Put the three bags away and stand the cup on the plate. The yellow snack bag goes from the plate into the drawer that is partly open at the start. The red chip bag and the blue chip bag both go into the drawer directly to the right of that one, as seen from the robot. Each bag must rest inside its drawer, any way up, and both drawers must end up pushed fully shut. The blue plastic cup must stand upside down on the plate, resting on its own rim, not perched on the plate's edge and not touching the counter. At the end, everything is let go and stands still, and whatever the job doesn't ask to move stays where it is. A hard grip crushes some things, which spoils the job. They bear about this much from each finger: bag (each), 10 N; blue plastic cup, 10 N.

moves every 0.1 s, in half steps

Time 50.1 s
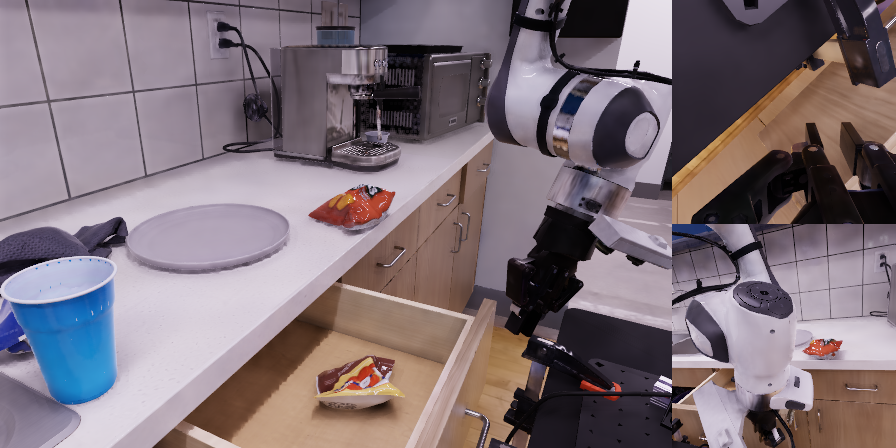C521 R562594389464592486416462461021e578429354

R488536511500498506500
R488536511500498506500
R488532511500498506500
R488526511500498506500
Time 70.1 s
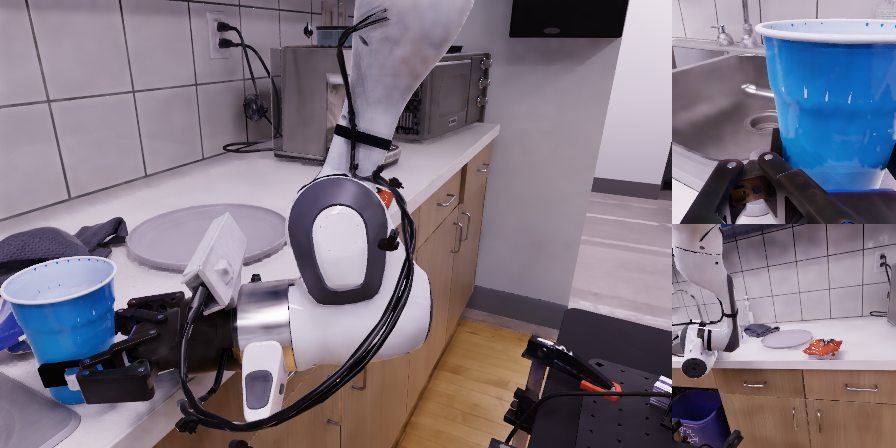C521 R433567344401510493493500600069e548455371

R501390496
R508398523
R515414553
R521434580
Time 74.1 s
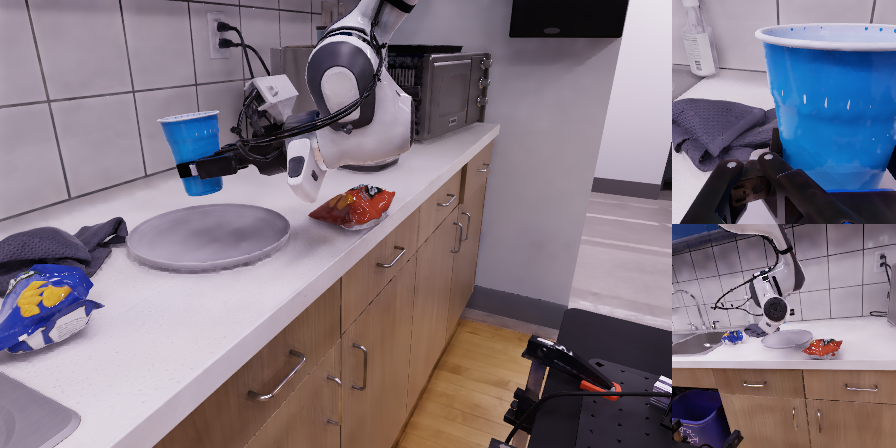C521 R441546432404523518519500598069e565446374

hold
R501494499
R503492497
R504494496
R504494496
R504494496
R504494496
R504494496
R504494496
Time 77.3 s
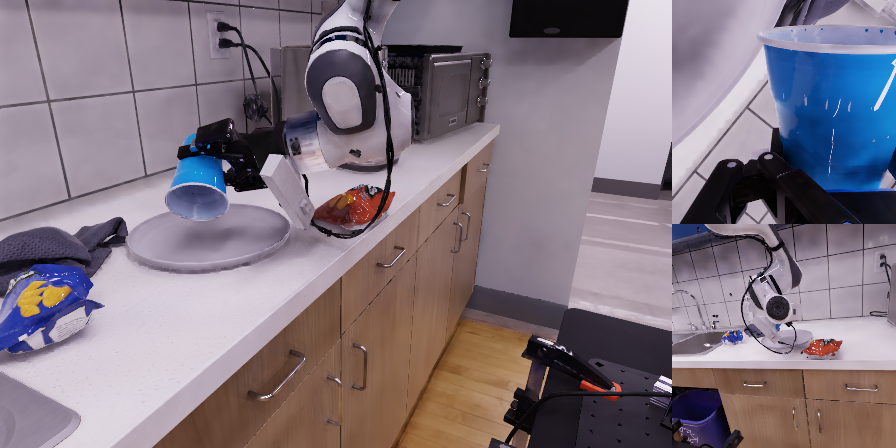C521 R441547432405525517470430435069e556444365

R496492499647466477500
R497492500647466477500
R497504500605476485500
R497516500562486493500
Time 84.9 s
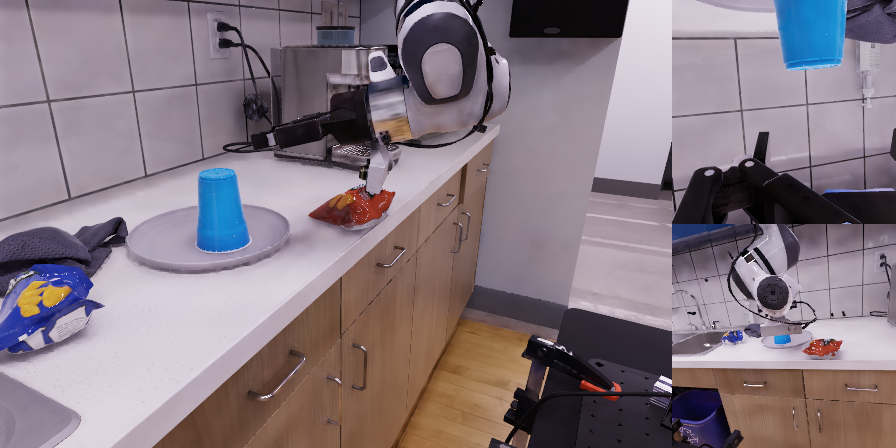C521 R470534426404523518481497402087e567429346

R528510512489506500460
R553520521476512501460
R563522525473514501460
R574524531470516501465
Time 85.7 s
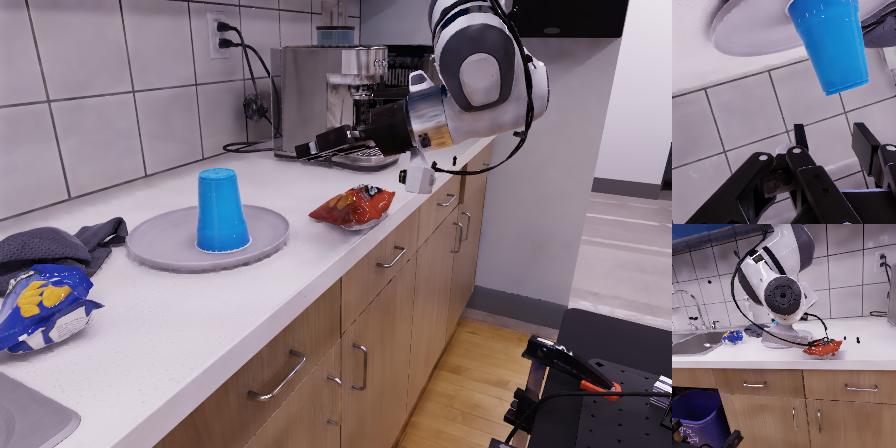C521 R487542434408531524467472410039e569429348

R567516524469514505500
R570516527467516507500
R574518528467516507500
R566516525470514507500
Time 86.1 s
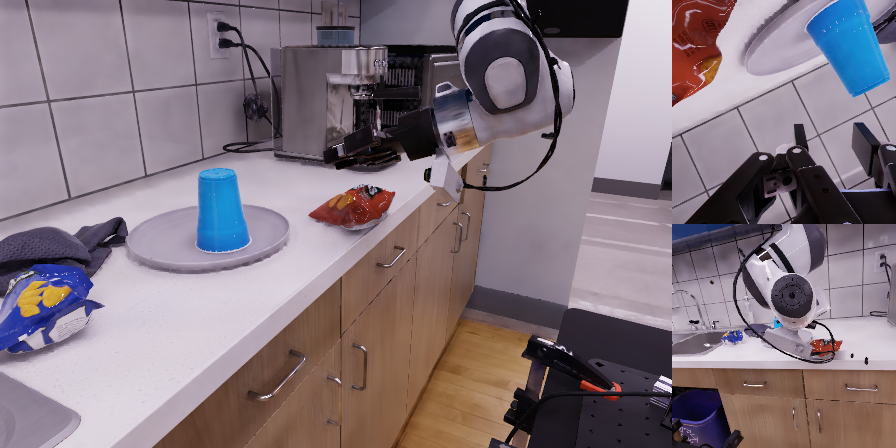C521 R498546438410535526460457419039e571429350

R572520528467514507500
R574524531465516506500
R566524528469514505500
R569528531469516505500
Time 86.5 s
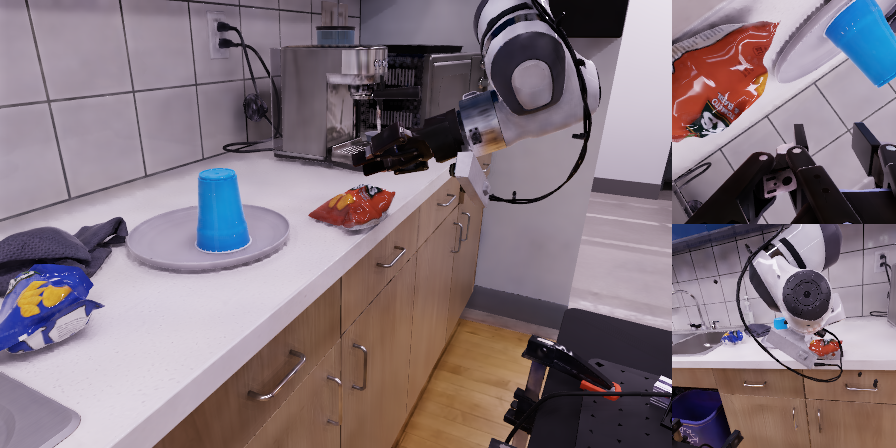C521 R510549442412539527454444431039e573429352

R570532532466516505500
R563532531469514505500
R564538535467516507500
R566544542465516506500
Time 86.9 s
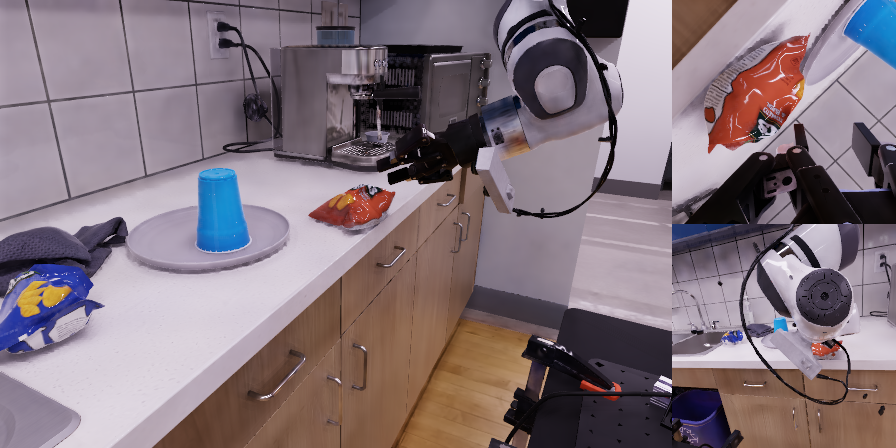C521 R520553445414543528449433446039e574430355

R556542541469514505500
R554552548469516505500
R550560552467518507500
R543560547470516507500
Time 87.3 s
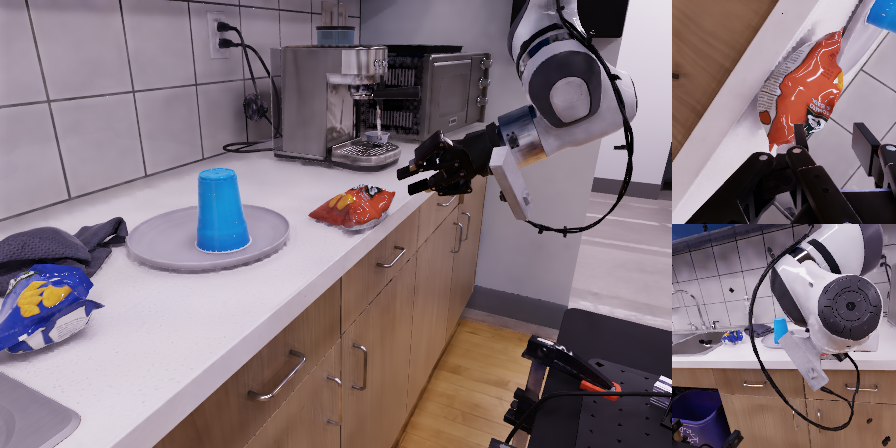C521 R529559450416546530446425462039e571433360

R539570552472516508500
R536580554472518508500
R530582557473520509500
R523590561472522511500
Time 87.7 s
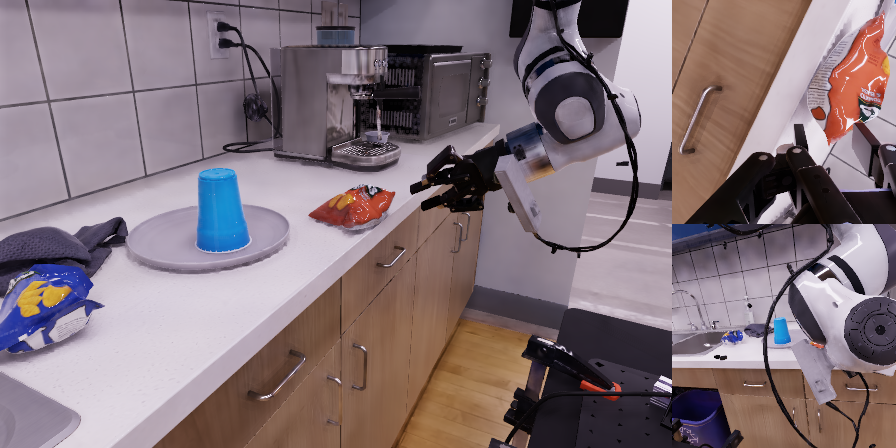C521 R536567454418549530444420476039e568439367

R516594563473524512500
R513600565474524514500
R505580554483518511500
R505580554481518512500
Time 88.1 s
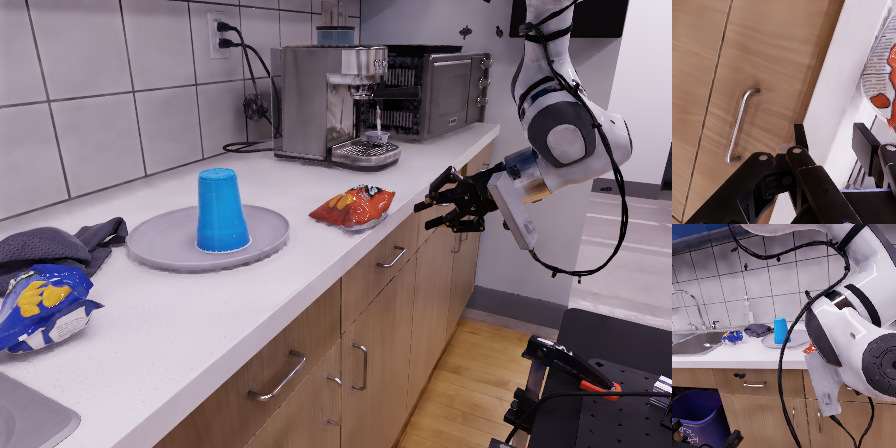C521 R539579461420551533445417494039e563449376

R508582557481522512500
R510588562479526515500
R506574552484520512500
R505582554483520514500
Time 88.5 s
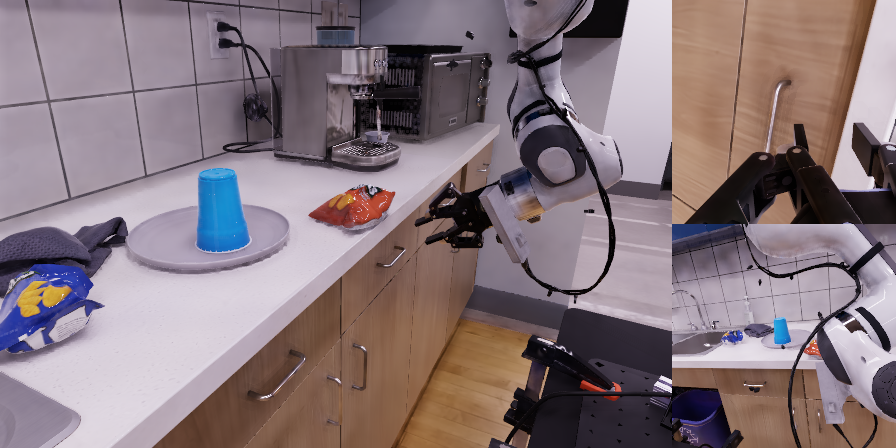C521 R541589467422552536447415508039e561457383

R502586557483522514500
R500592561481524515500
R486590561484520512500e509588555
R474584556488514511500e506582547
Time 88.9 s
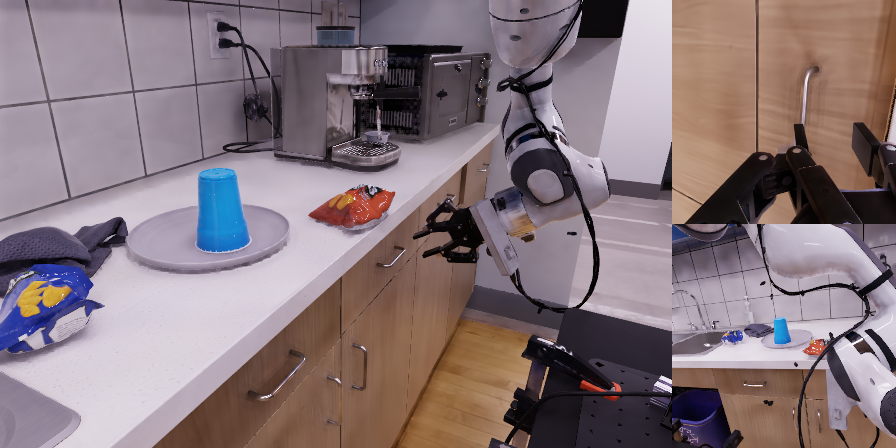C521 R541599473423552537452414519039e561466388

R465572553491512508500
R474552542496510507500
R474544536499510504500
R475538532500508503500
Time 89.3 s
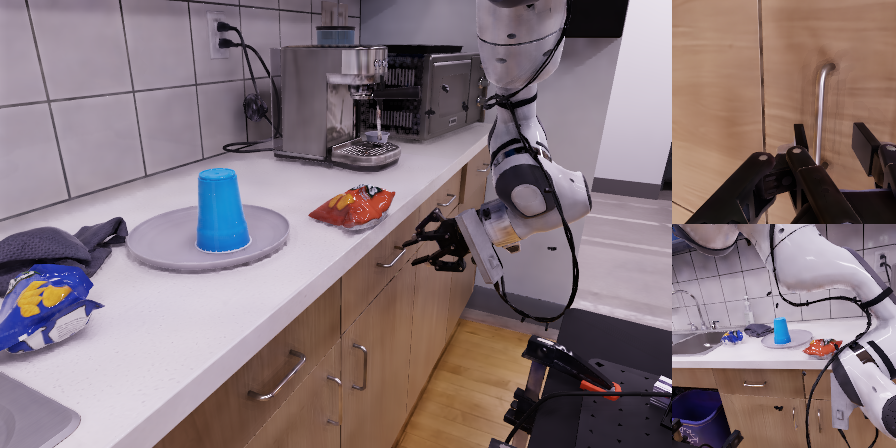C521 R537604476422551537454414521039e560472391

R478534529500508503500
R478532527499508504500
R485530522499508504500
R487530521499508504500
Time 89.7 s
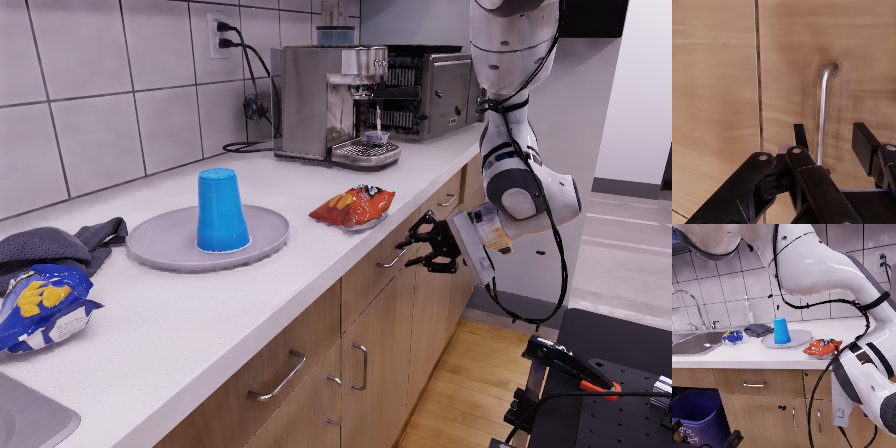C521 R534606478422551537454414521039e559475392

R487530521500508503500
R484530521500508503500
R483530520500508503500
R487528518499508501500
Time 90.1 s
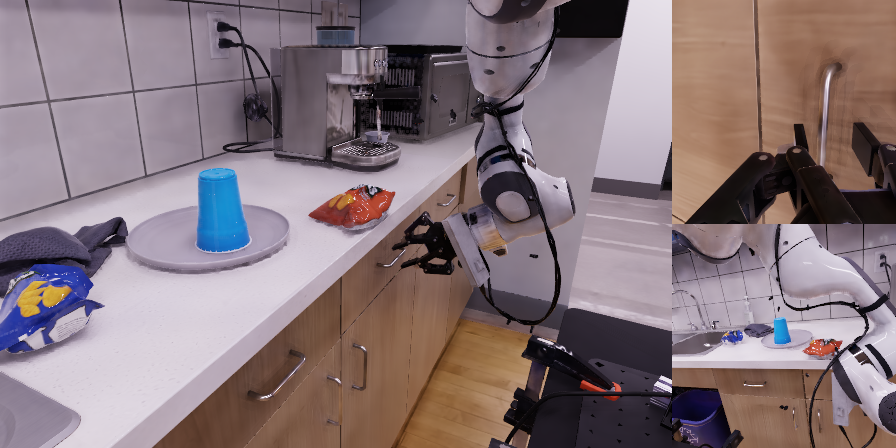C521 R532608480423551538454414521039e559476392

R493526515497508503500
R496522513497508503500
R497520511500508503500
R498520510500506503500
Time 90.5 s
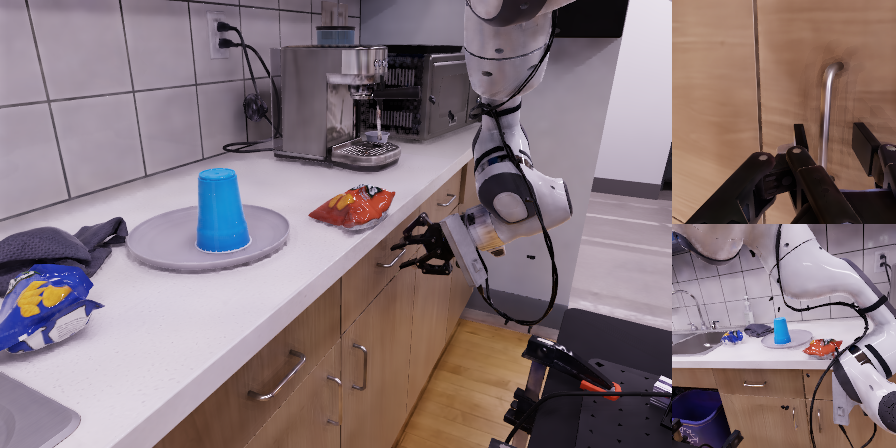C521 R532608480423551538454414522039e558477392

R498520510500506503500
R497518508500506503500
R498514507
R501506507
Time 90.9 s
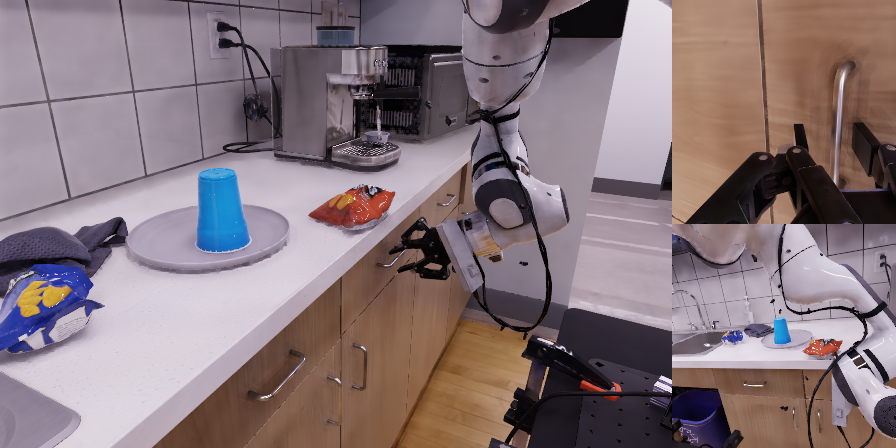C521 R531611481423551539455414524039e558479393

R503500506
R503496503
R500494500
R499496496
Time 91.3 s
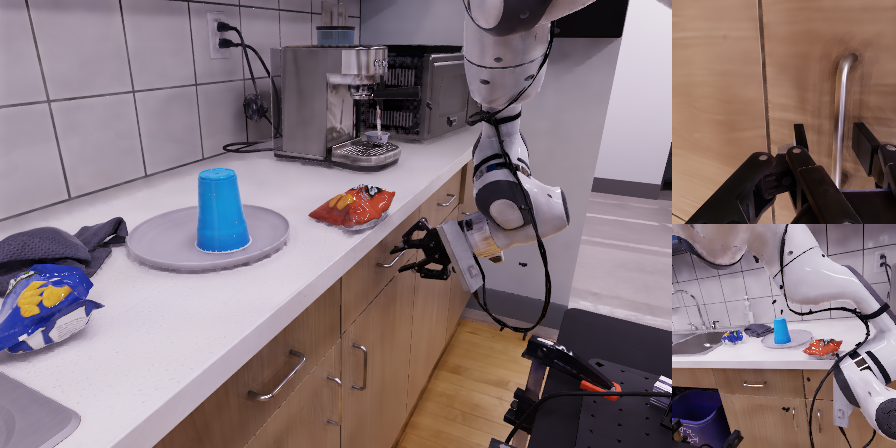C521 R531611482423550540456413524039e559480393

R499496496
R499496496
R499496496
R499496496
R499496496
R500496497
R500496497
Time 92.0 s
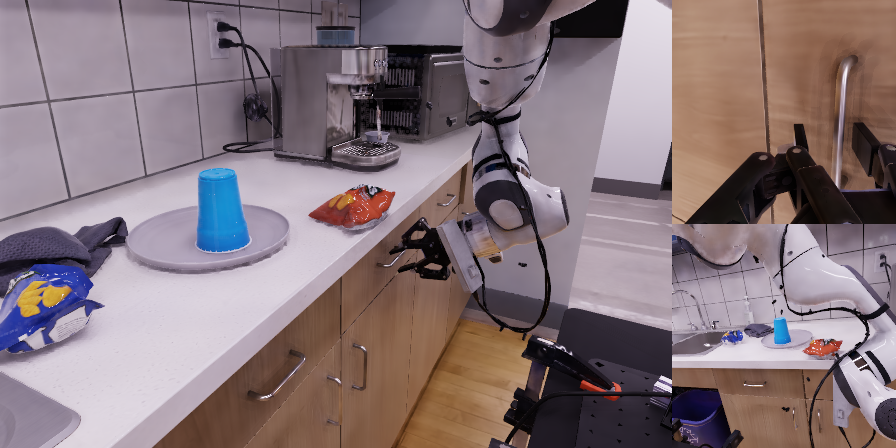C521 R531611482423550540456413523039e559480393

R500496497
R500496497
R500496497
R501498496
R501498496
R501500496499500499461
R500500497499500499461
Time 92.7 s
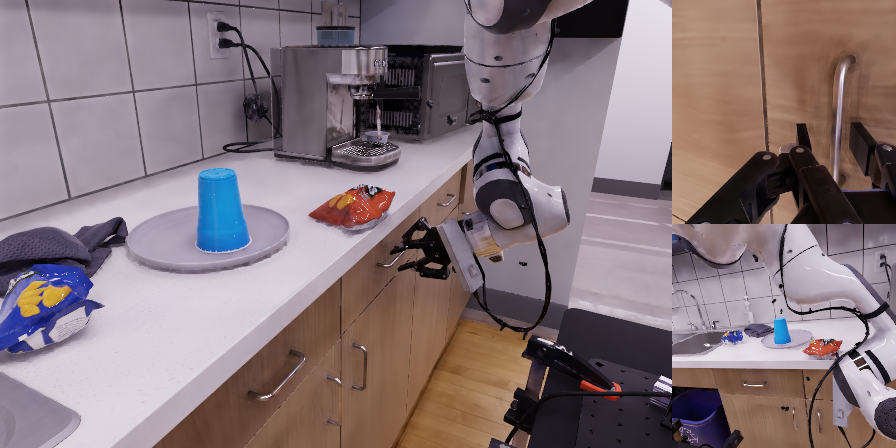C521 R531611482423550540456413523031e559479393

R499500499500500500464
R499500499500498500474
R499502499500498500482
R503508497499500499491
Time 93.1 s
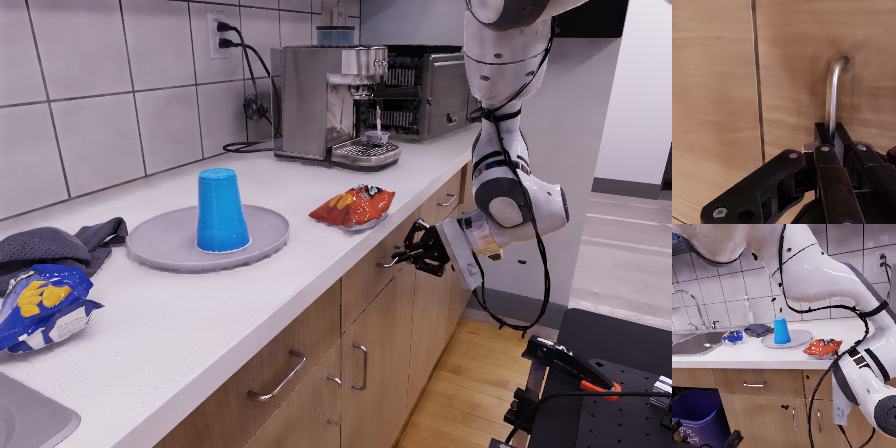C521 R531610482423550540456413523008e559478393

R503508497499500499492
R503508497499500499492
R503508497
R503508497
R503508497
R503508497
R516508490
R527508485
R554508470
R580508456
R591508451
R604508444
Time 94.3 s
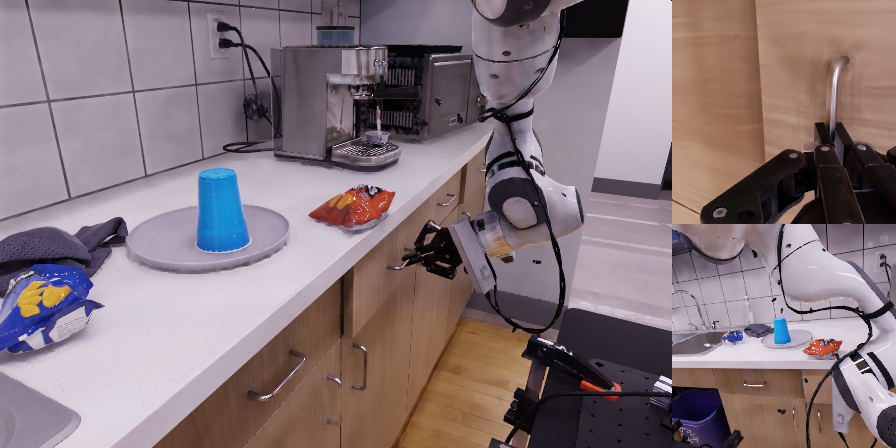C521 R538610478423550541456413523008e561477393

R607508441
R600508445
R601508444
R601508444
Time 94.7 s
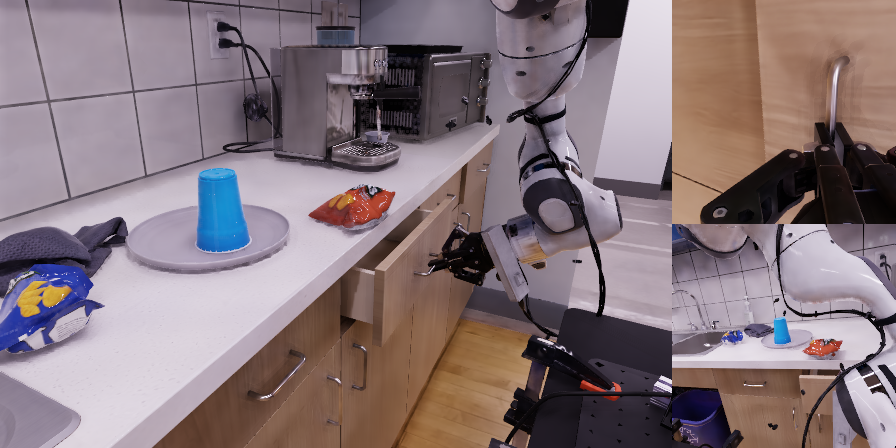C521 R550610472423550541456413523008e565475394

R594508448
R597508448
R599508447
R593508449
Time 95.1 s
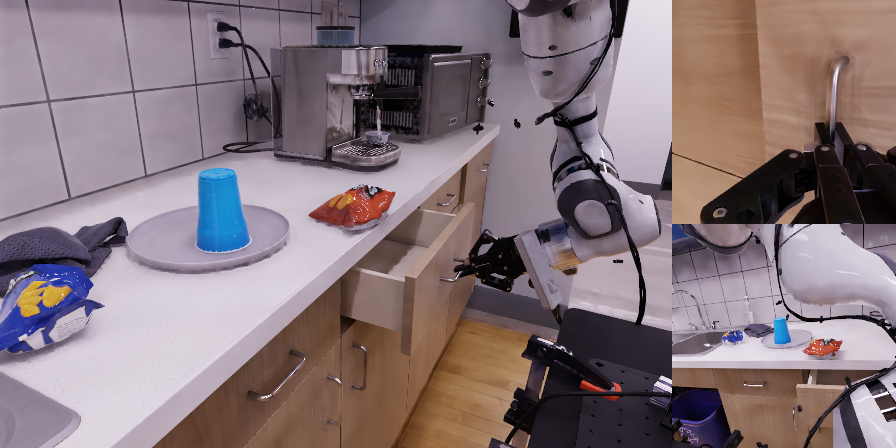C521 R562610466423550541456413523008e570474396

R594508448e551500515
R597508448e553502515
R593508449
R587508452
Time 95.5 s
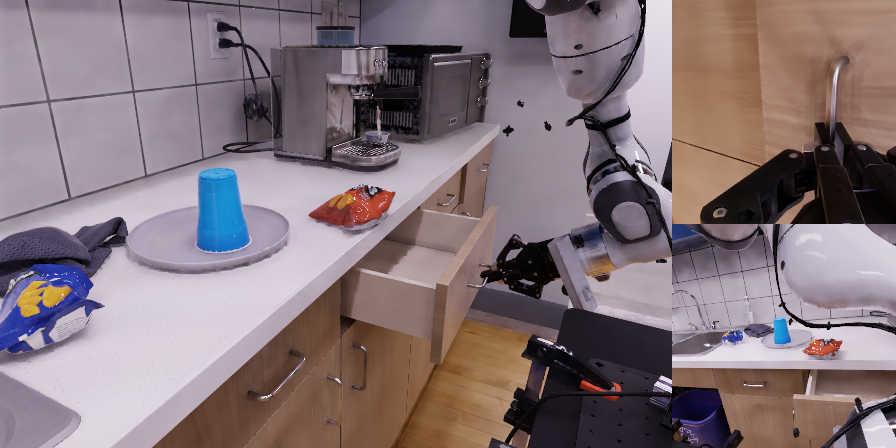C521 R574610459424550541456413523008e576473397

R576508457
R563508464
R551508470
R543508475
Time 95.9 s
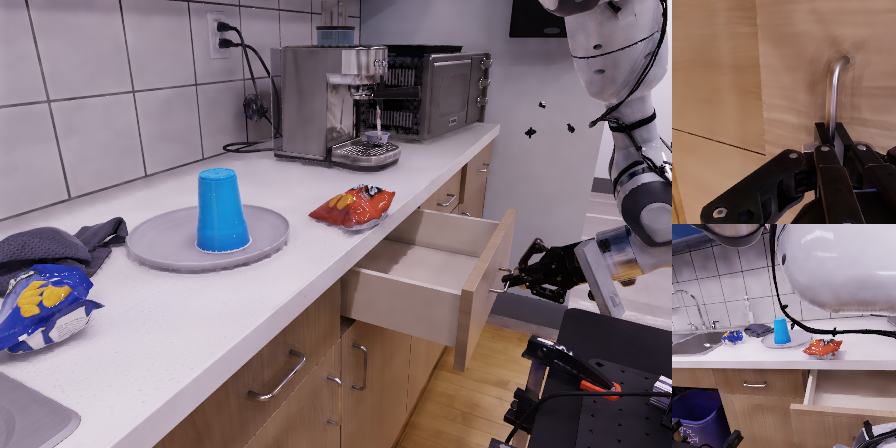C521 R582610455424550541455414524008e580473398

R537508478
R534508481
R531508481
R533508479
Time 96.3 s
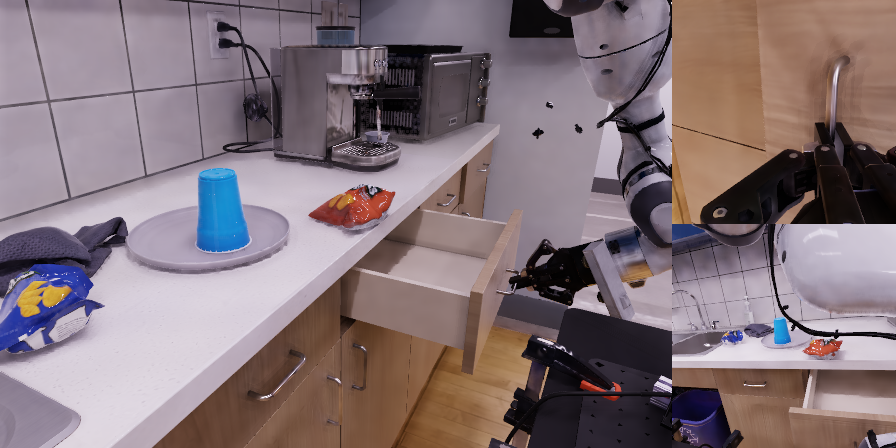C521 R585610454424551541455414524008e581473398

R533508479
R530508482
R526508483
R520508486
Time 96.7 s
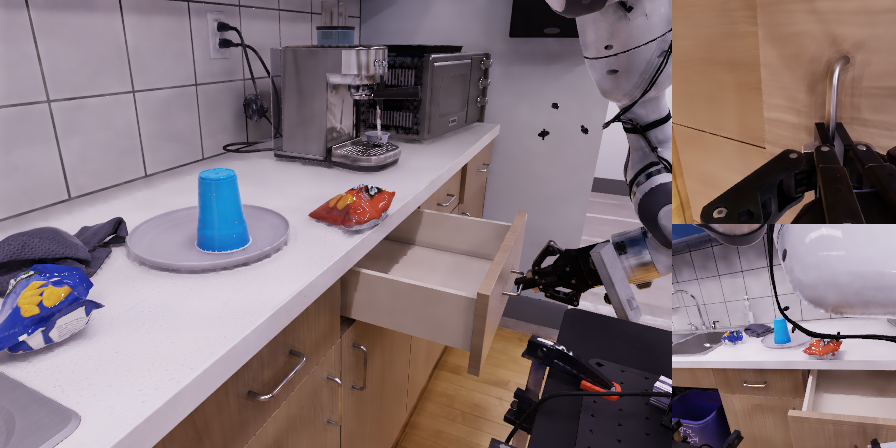C521 R587610453424551541455414524008e582473398

R517508489
R516508490
R516508490
R513508490
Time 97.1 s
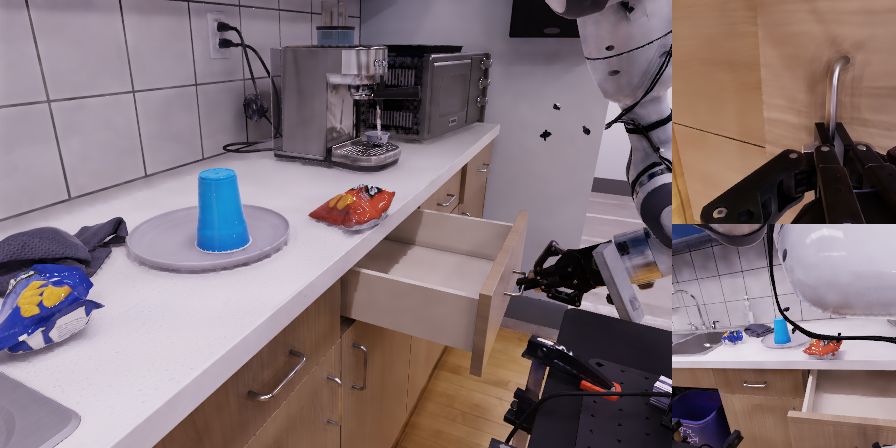C521 R587610452424551541455414524008e582473398

R511508492
R510508493
R507508493500496503518
R506508494500496503518
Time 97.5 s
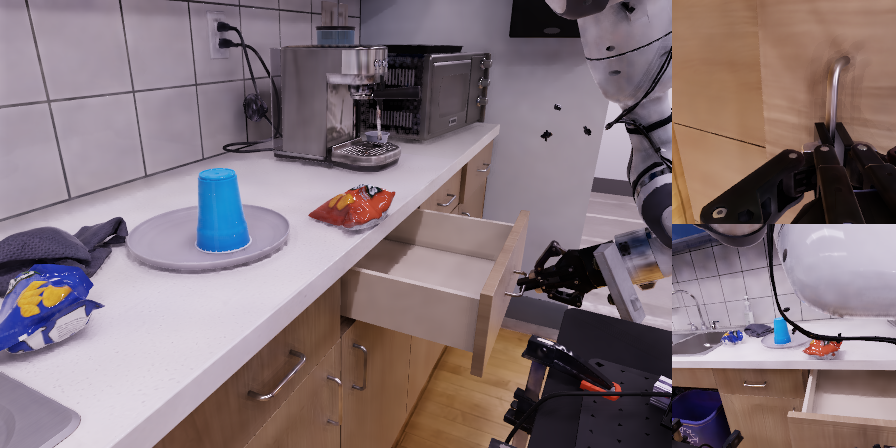C521 R588610452424551541455414524013e583473398

R513502490500496503517
R520490495500498503509
R533460493501496499500
R545438489502496493500
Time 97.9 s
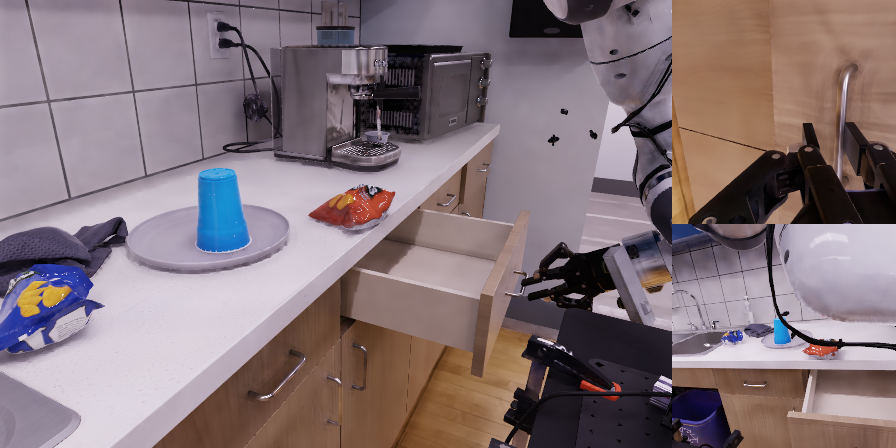C521 R591610449424552538454415524026e583473398

R537396492503492480500
R518354502503490469500
R487326513505486459500
R466356516505490470500
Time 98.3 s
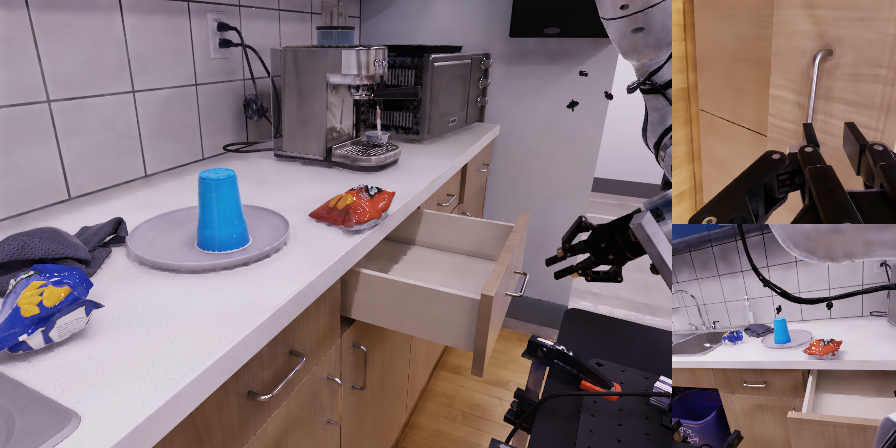C521 R598596448430564533439423519026e579461391

R452356513505490470500e470348371
R448372509505486470500
R447374512505480465500
R432374521508476465500
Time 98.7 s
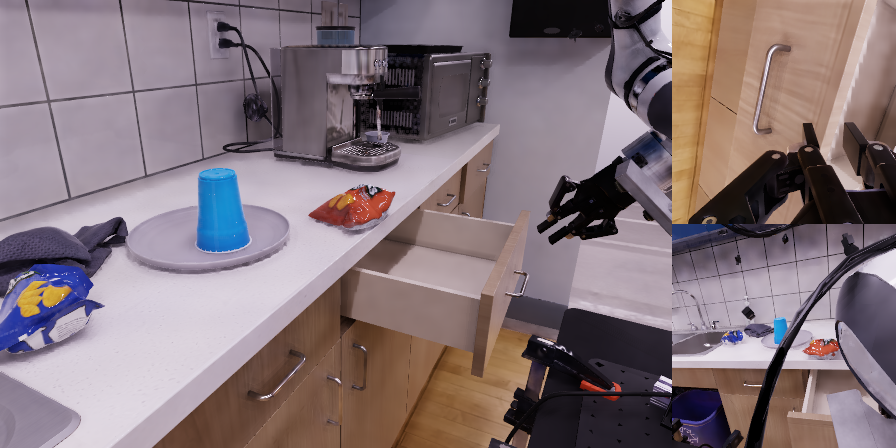C521 R593580449440576526423436509026e573444376

R419380525509472466500
R413390525510470468500
R416398525510470468500
R418402524510470468500
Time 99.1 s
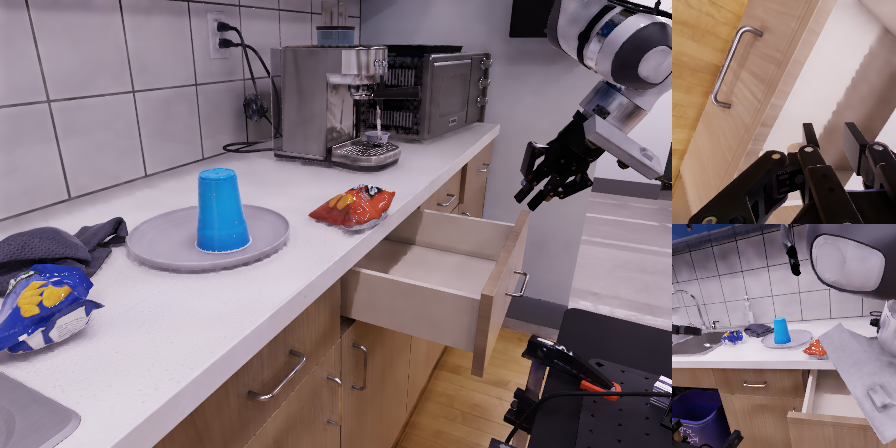C521 R582567452453586518412454491026e571434361

R416404525510470468500
R408408525510468470500
R401412527510466473500
R396424525509468478500e526476455
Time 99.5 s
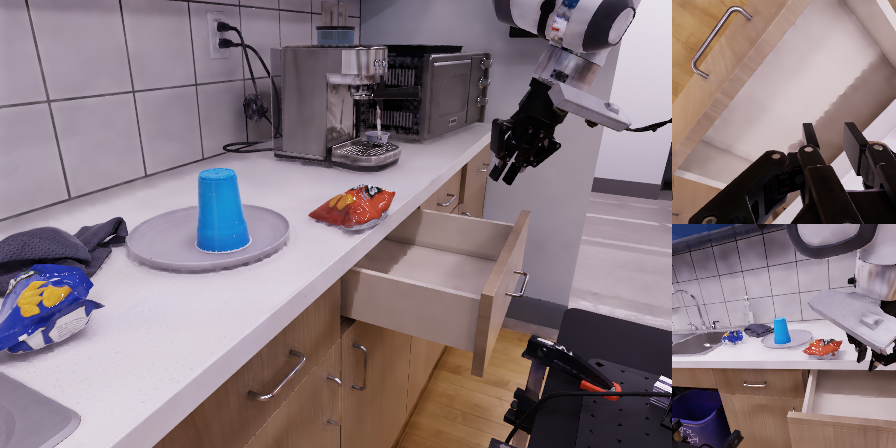C521 R572558453465593513409469473026e572429351

R395434524507470479500e515484466
R411444523507476485500
R408454520507476487500
R404460518506476489500
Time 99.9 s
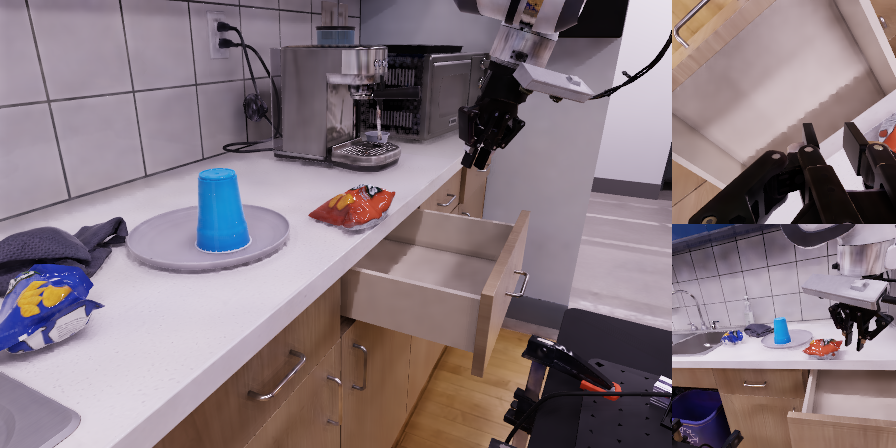C521 R558552454475596509413482454026e571428347

R398466515503476489500
R391470514502474487500
R388474511499474487500
R388478511499472484500
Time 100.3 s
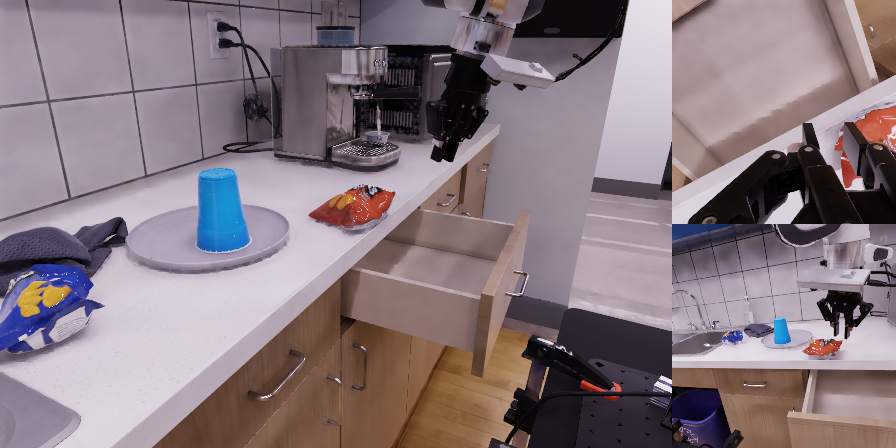C521 R546549454479597507420487442026e568429346

R418482510499482490500
R416484511499482487500
R414482511499480487500
R398480510497476486500
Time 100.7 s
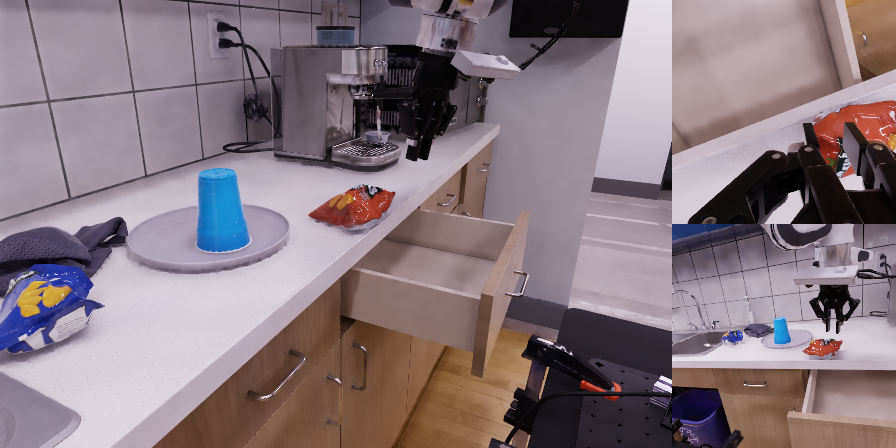C521 R535548454484599504427491432026e562431346

R418480510499482490500
R412482510500480489500e459524506
R409482510499478487500
R402480508499476487500
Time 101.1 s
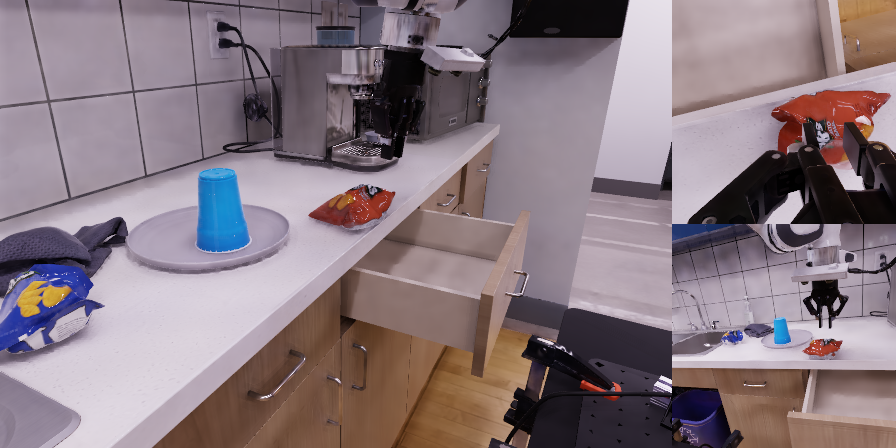C521 R524548454490599502437495423026e556434346

R418480510499482490500
R426484513499486490500
R436484512497488491500
R439484512499488493500
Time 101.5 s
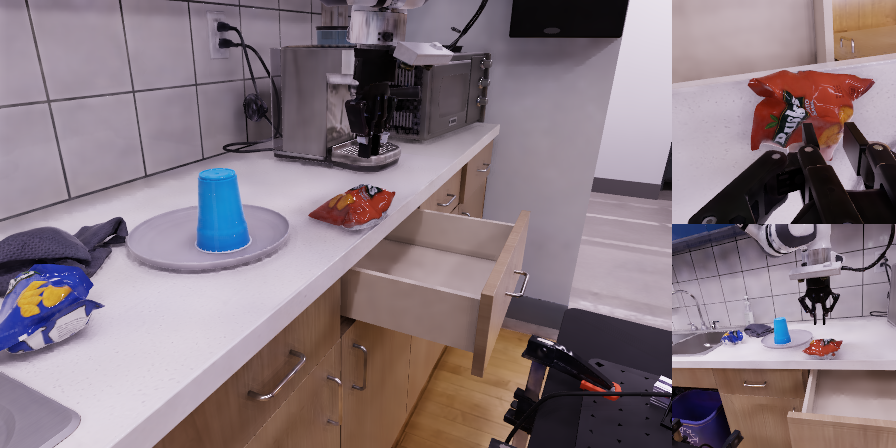C521 R513547453496600501446499416026e550438347

R442482512499490496500
R449484510499490496500
R456484509497492497500
R459484509499492499500
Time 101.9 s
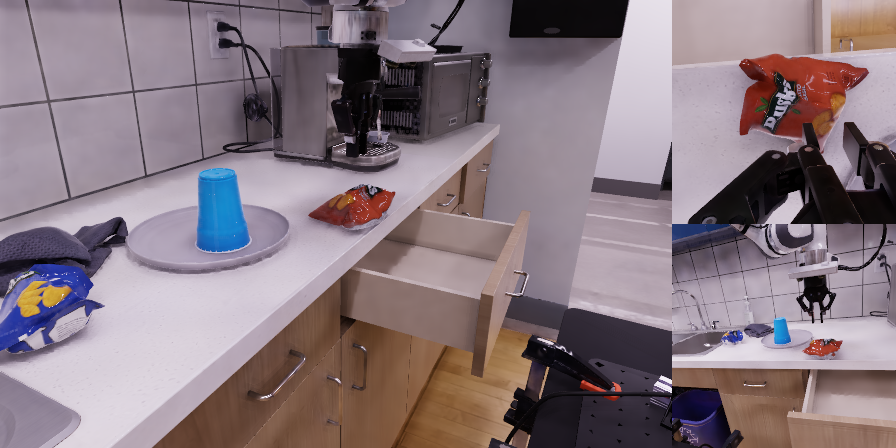C521 R508547453499600501450500413026e547440347

R460484508499494499500
R460484508499492499500
R459484506499492499500
R465484506
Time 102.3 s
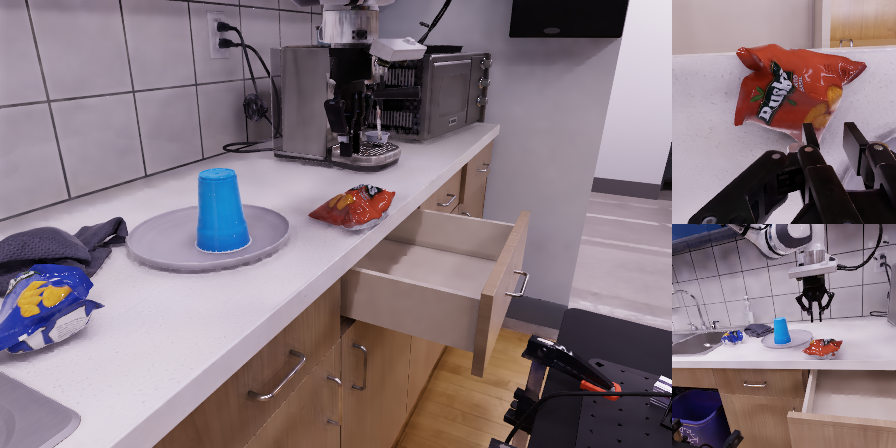C521 R506546454501600500452501412026e546441348

R470484507
R476484507
R480484505
R483486505
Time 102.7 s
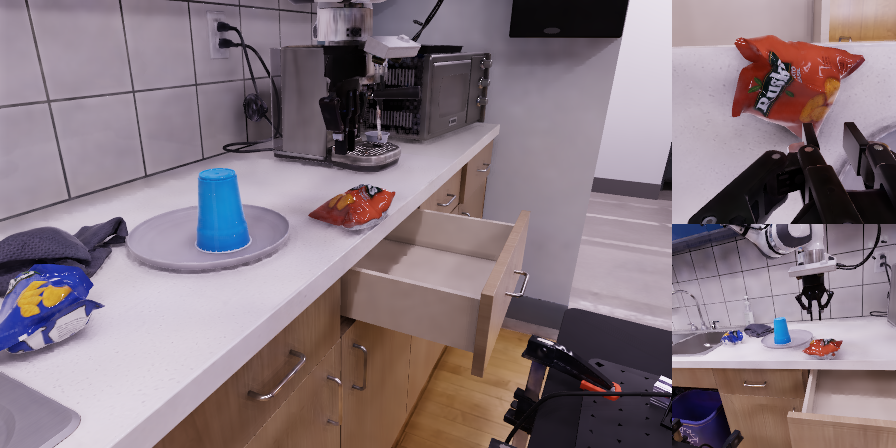C521 R503545454501600500454501411026e545442348

R489490503
R493496501
hold
hold
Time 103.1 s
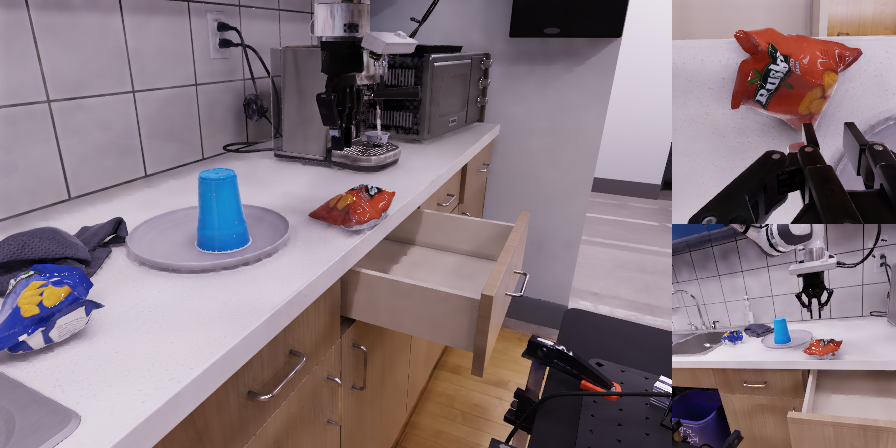C521 R502544455501600500454500411026e545442349

hold
Re524488513
Re548476529
Re570468541
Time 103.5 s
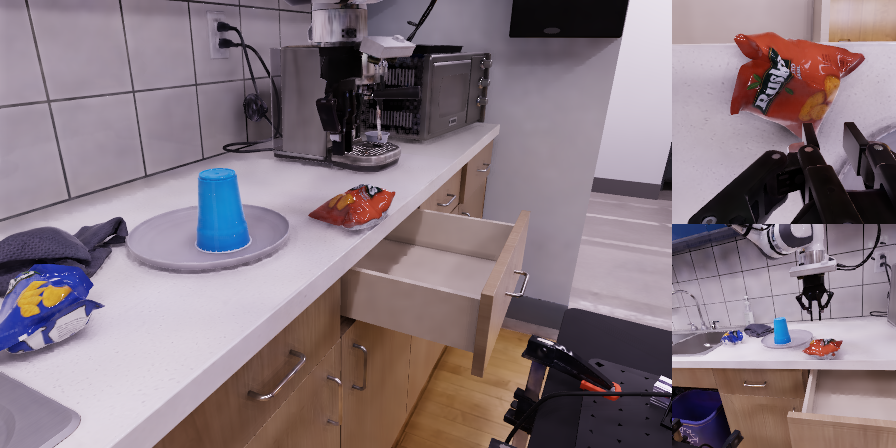C521 R503546455503600499455501411026e548442352

R497488500503504506500e588462545
R497480497503504509500e597462545
R497482494503502506500
R500494492
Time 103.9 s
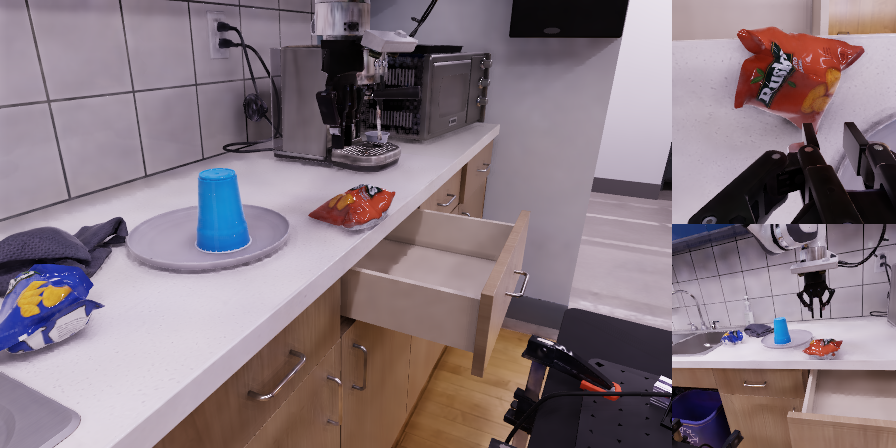C521 R502543456500600499453499412026e558438358

R500508489
R497518491
R499518496
R503510503
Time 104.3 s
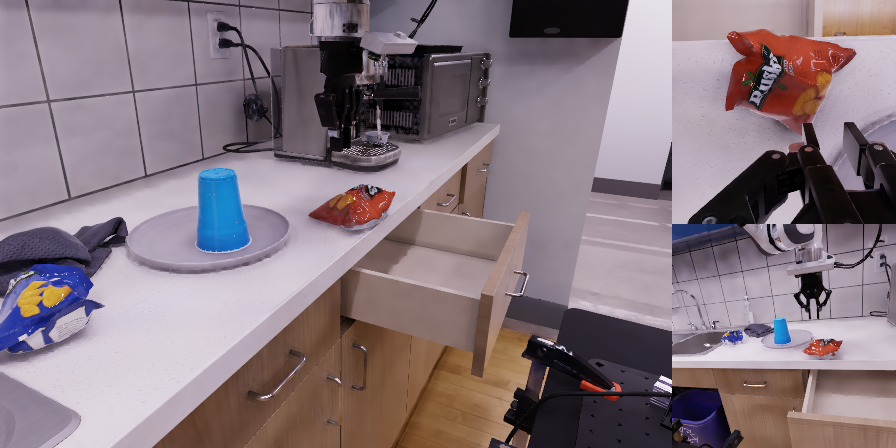C521 R502544453500600500454500411026e560437357

R505504511
R505500511
R501500510
R497500506
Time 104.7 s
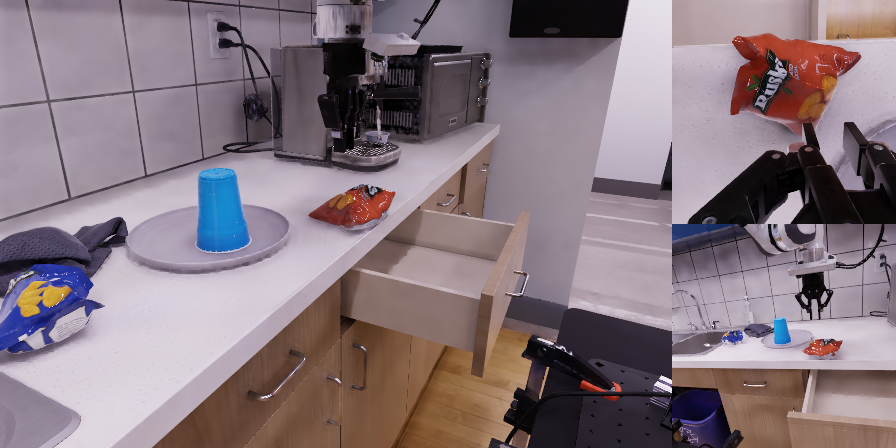C521 R503545454501600500453500412026e561437358

R493500504
R493500504
R496500504
R499502504
